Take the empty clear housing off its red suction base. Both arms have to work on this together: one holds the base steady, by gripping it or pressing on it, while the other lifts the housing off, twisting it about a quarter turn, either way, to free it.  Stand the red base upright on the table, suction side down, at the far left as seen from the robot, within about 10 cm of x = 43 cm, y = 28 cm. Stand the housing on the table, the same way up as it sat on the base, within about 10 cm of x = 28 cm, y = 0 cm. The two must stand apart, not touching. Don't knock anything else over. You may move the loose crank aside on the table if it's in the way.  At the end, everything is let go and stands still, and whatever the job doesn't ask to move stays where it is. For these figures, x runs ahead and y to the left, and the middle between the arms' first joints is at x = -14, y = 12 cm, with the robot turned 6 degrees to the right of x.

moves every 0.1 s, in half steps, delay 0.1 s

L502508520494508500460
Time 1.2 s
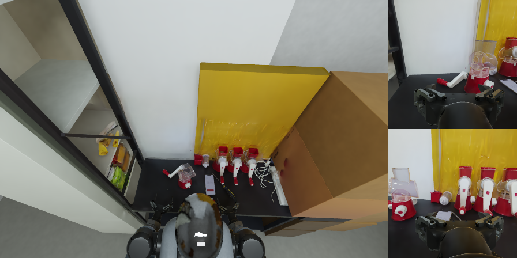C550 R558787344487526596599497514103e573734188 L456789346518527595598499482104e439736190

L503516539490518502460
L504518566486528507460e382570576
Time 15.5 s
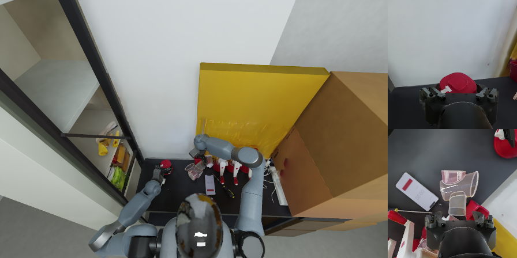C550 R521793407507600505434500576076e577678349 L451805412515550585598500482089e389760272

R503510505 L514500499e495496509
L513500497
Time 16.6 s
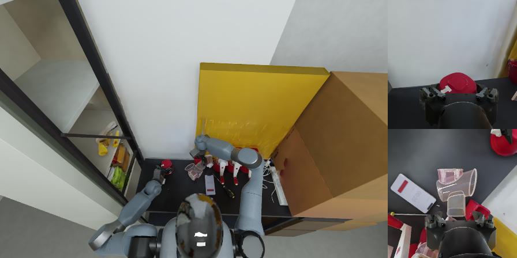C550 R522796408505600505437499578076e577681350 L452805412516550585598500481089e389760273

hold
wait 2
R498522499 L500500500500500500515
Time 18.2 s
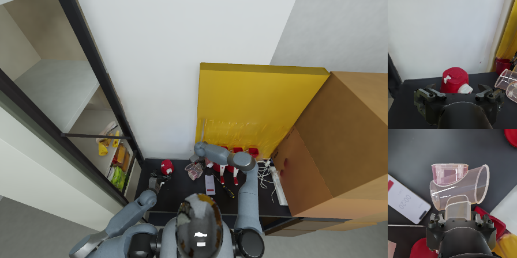C550 R521816408505600504436500577059e575696352 L449795393517551585598499481103e378745260

R498500499500500500460 L496492505
L497492503
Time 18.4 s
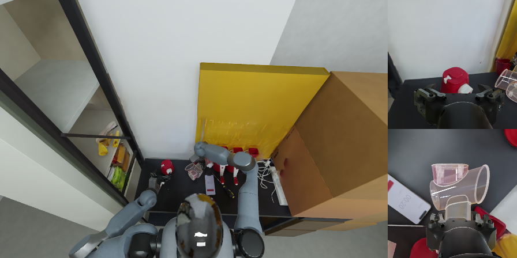C550 R521816408505600504437500577059e575696352 L449795393516551585598499481103e378745260

L497494503
hold
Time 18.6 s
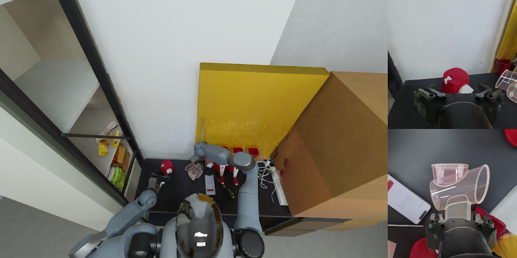C550 R521816408505600504436500577059e575696352 L449794393516550585598500481103e378745260

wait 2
R494486485500498500490
R489470473
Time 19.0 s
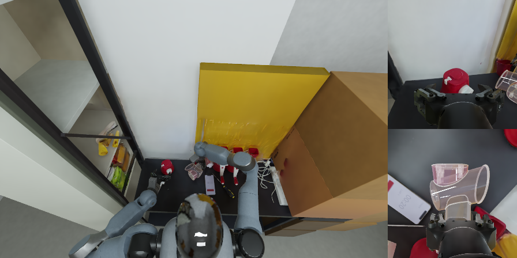C550 R521816408505600504437500577059e575696352 L449794393516550585598500481103e378745260

R481466445500494500490
R472468424500490500490
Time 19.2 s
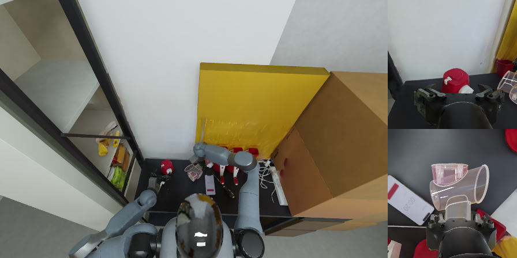C550 R520813404506600504436501577058e577692352 L449794393516550585598500481103e378745260

R461482400499486502490e528486492
R458492392500486503490e524496494
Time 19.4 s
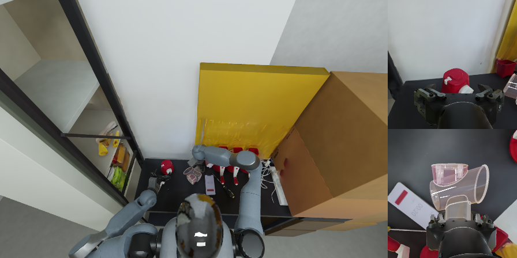C550 R518810396506600505433501575058e579690351 L449794393516550585598500481103e378745260

R457500386499486502490
R459502387499486502490
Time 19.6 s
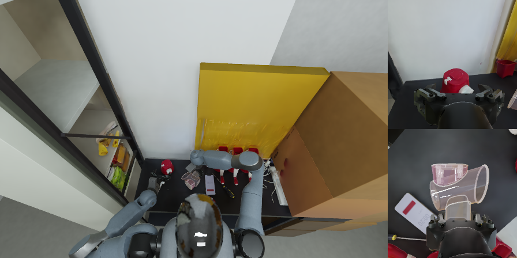C550 R514810385506600505431500572058e581689350 L449794393516550585598500481103e378745260

R467512418500490500490
R476526438500492500490
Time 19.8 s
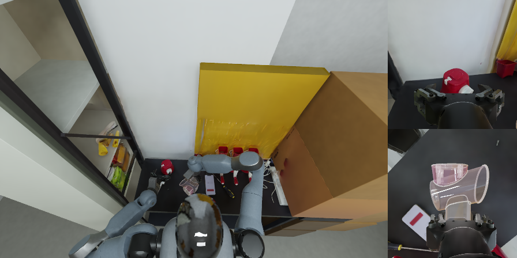C550 R510811375505600505428500569058e581689350 L449794393516550585598500481103e378745260

R486528470
R496526486
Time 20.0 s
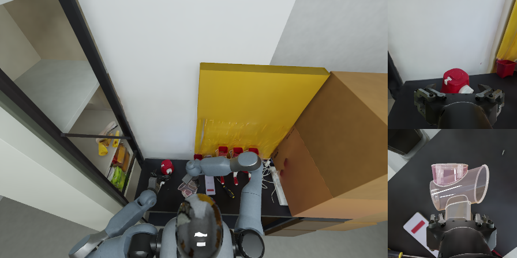C550 R508813370505600505426500568058e579690351 L449794393516550585598500481103e378745260

R499514502500500500517
R500506503500500500517
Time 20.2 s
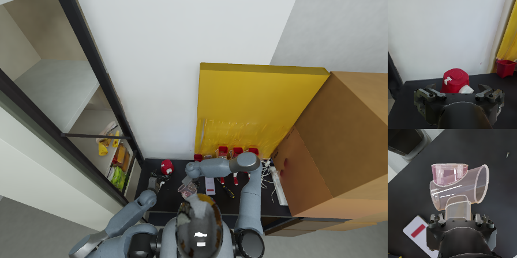C550 R508815369505600505426500567058e579691351 L449794393516550585598500481103e378745260

R499500504502500501516
R499500502500500500506
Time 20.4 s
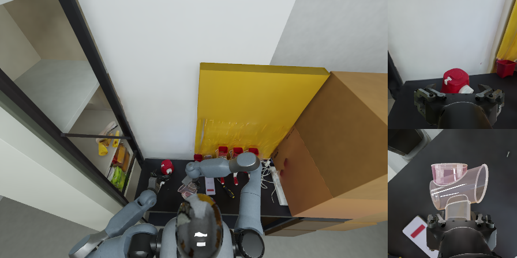C550 R508816369505600505426500567071e579692351 L449794393516550585598500481103e378745260

hold
Re506508500
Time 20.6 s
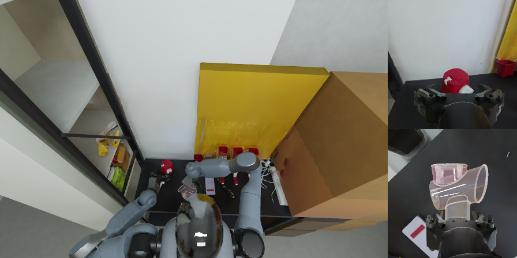C550 R508816369505600505426501567074e579692351 L449794393516550585598500481103e378745260

Re506508500
hold
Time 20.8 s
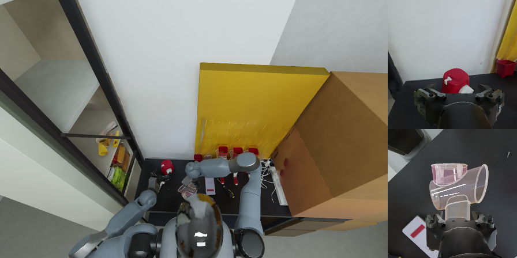C550 R508816369505600505426501567074e579693351 L449794393516550585598500481103e378745260

R500500503491500511500
R500500500480500520500
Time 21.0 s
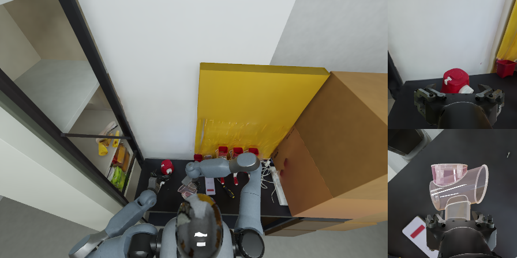C550 R507816368504600503425501567074e580693351 L449794393516550585598500481103e378745260

R503500503474502525500
R499500502468502528500
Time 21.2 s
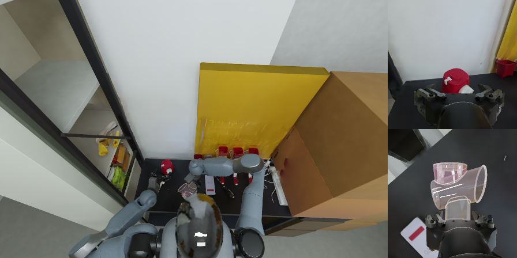C550 R507816368495600495425500566074e585695350 L449794393516550585598500481103e378745260

R502502504468502528500
R504502508470502527500
